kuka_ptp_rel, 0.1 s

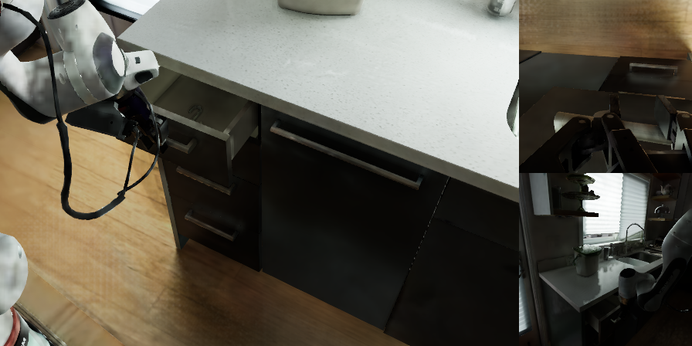R joints 34 13 -16 -141 -32 155 40, 474 123 -82, 15 -24 -96, -11 96 -26, 33. Camera -10 -518 783, 50 38 -78, 60 -80 0

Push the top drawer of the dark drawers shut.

PTP_REL {A1 0.87, A2 1.58, A3 -1.30, A4 1.64, A5 -1.78, A6 1.47, A7 2.39}
GRIP(32.5)
